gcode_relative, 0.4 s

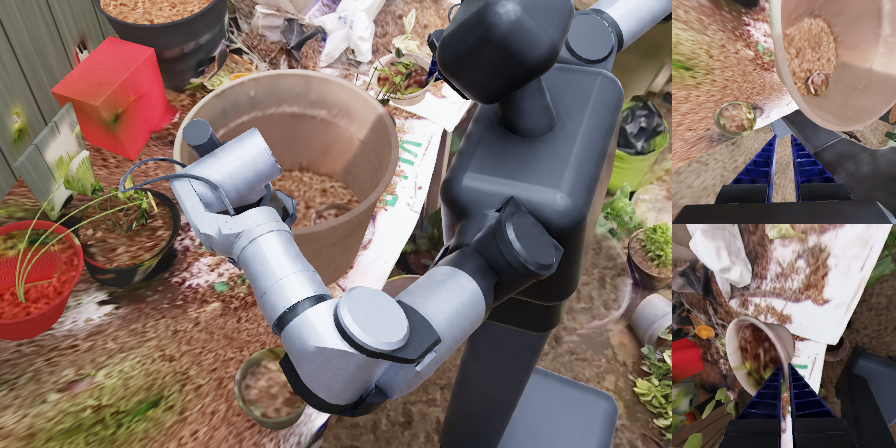R 269 -439 136, 48 -5 -88, -86 -20 -46, 11. L 303 226 330, 2 -34 -94, -24 -92 32, 23. Camera -43 785 1269, 24 -55 -80, -92 -40 -1

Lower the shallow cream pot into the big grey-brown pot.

T1 G91 G1 X4.5 Y2.0 Z14.8 A0.7 B-0.1 C0.5 S0.0
T2 G91 G1 X0.0 Y0.0 Z0.0 A0.0 B0.0 C0.0 S22.7
